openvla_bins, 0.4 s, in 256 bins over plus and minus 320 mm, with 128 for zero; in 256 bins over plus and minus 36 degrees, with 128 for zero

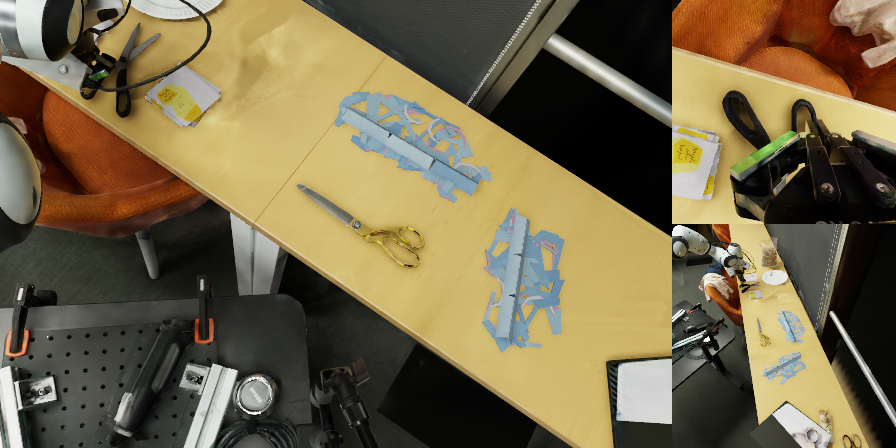R -446 -260 921, -23 29 93, -93 -34 -13, 7. Camera 852, 15 -34 -93

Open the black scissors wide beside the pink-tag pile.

126 124 129 125 138 158 0
